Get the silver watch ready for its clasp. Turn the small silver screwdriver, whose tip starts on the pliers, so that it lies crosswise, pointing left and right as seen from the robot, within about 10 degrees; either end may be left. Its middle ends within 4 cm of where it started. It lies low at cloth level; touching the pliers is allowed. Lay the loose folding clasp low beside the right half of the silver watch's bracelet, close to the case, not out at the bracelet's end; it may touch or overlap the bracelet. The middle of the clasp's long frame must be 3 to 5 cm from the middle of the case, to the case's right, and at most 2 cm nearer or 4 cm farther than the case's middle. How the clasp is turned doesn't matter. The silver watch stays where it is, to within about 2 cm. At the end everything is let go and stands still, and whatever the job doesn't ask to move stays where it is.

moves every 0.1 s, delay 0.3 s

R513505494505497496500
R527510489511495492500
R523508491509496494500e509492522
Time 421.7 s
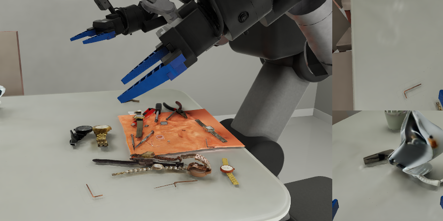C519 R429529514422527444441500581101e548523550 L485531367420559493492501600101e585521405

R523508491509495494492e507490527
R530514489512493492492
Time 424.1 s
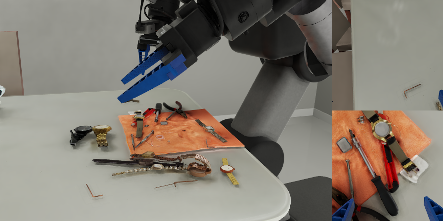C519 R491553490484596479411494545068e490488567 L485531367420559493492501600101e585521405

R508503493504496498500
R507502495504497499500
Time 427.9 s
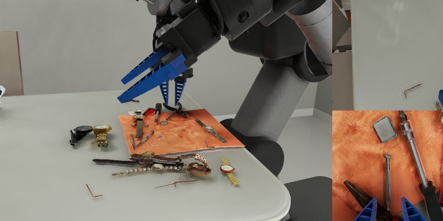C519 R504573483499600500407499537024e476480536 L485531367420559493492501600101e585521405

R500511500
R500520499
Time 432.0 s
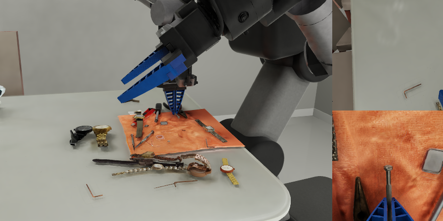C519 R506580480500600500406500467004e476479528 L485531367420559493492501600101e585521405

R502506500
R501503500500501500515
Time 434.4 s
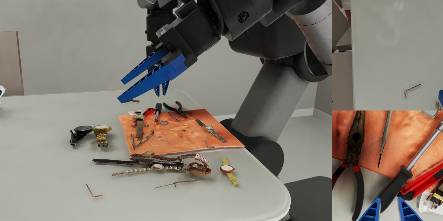C519 R493568496499600500420499439017e475466549 L485531367420559493492501600101e585521405

R479501530501492500500
R477502529501492501500
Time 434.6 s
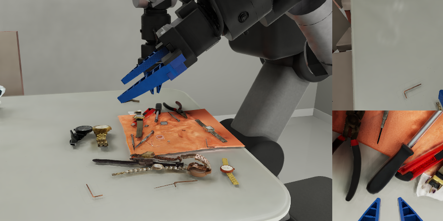C519 R489568501499600499425499434019e477464556 L485531367420559493492501600101e585521405

R477502529500492500500e513496526
R478502527500494500500e513498525
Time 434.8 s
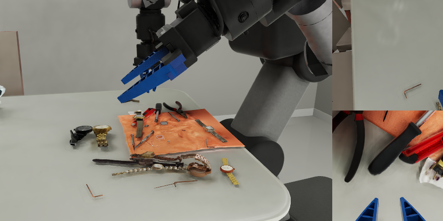C519 R486569508500600499430500429021e478461561 L485531367420559493492501600101e585521405

R488502518500498500500
R491503514500497500500
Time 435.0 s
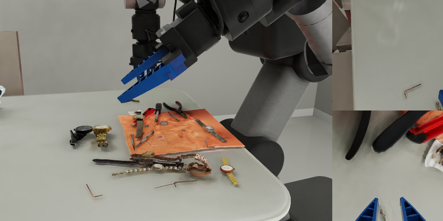C519 R481569513500600499436499423021e481460566 L485531367420559493492501600101e585521405

R490503514500496500500
R490503515501497500500
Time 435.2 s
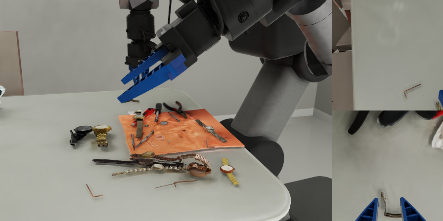C519 R478569517500600500437500422021e483459569 L485531367420559493492501600101e585521405

R492503512
R493503510500498500500
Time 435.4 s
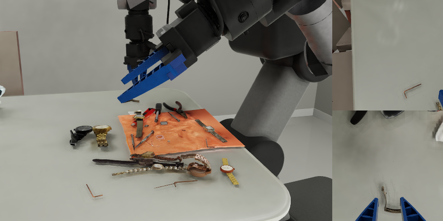C519 R476570520500600499441499420021e483459570 L485531367420559493492501600101e585521405

R495502509
R496502508500499500500
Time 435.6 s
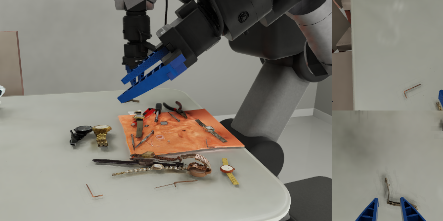C519 R474570522500600499442500418021e484458571 L485531367420559493492501600101e585521405

R496502507
R496501507501499500500
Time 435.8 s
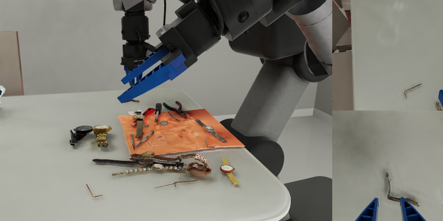C519 R473571523500600499444499417021e485458572 L485531367420559493492501600101e585521405

R495501507e504503505
R496501506e504503505
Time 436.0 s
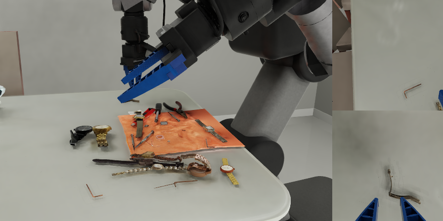C519 R473571524500600499445499417021e485458573 L485531367420559493492501600101e585521405

R499501503
hold
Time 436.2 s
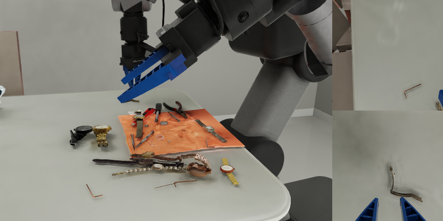C519 R472571525500600500446500416021e485458573 L485531367420559493492501600101e585521405

hold
hold
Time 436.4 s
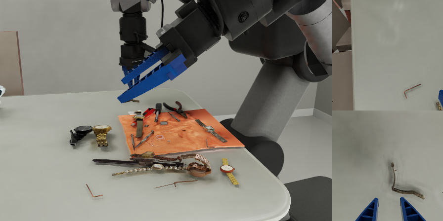C519 R472572526500600500446500416021e486459574 L485531367420559493492501600101e585521405

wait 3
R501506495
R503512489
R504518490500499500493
